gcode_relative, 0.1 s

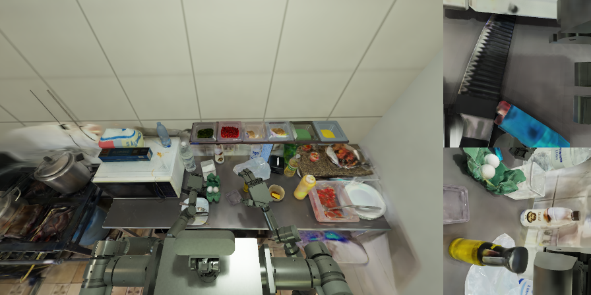R 405 -160 342, 44 45 -78, -90 18 -40, 121, tips -60 -29 152, -100 -165 147, -77 -188 143, -6 -90 63. L 572 181 52, -6 12 -99, 90 43 0, 51, tips -57 80 130, -66 138 126, -43 163 129, -11 105 32. Camera -55 -61 1267, 64 3 -77, 2 -100 -3

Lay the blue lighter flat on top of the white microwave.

T1 G91 G1 X0.0 Y0.0 Z0.0 A0.0 B0.0 C0.0 S123.9
T2 G91 G1 X0.4 Y-0.8 Z-1.4 A-0.1 B0.0 C0.0 S53.2
